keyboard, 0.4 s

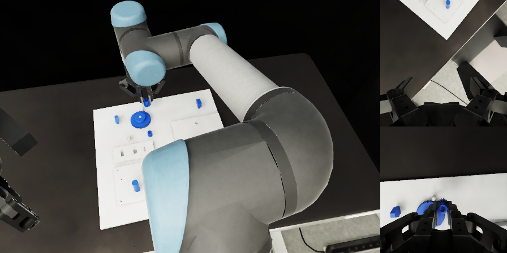R -139 686 580, 0 100 1, 99 -1 15, 14. L -278 447 165, -1 100 2, 79 2 -61, 85. Camera 756, -1 82 57, 100 1 0

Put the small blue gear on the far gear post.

R> a2 f2 w2 x14
